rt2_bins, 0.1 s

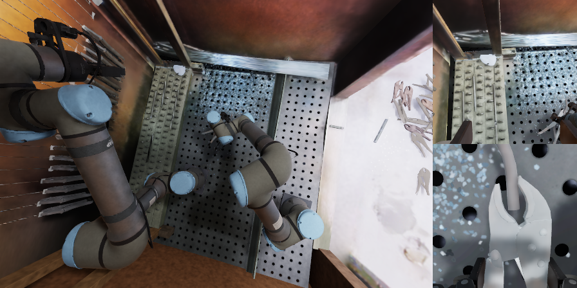R 370 262 29, -2 -1 -100, -58 -81 2, 63. L 370 546 718, 48 0 -88, 2 -100 1, 87. Camera 186 61 1165, 7 17 -98, 27 -95 -14

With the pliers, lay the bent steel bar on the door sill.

0 128 128 133 128 128 128 187 128 128 128 128 128 128 0
